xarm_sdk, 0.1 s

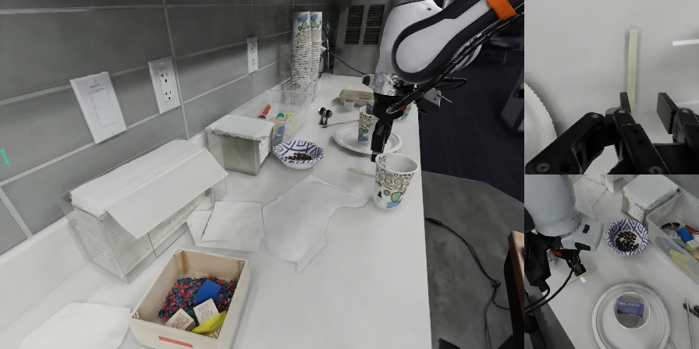R 474 -185 67, -3 1 -100, -1 100 1, 33. Camera 402 504 413, 45 -71 -54, -85 -53 -1
arm.set_servo_cartesian([473.8, -185.4, 67.2, 179.6, -1.6, -179.6])
arm.set_gripper_position(314)

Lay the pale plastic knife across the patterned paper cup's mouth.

arm.set_servo_cartesian([478.6, -187.7, 67.3, 180.0, -0.3, -179.6])
arm.set_gripper_position(311)
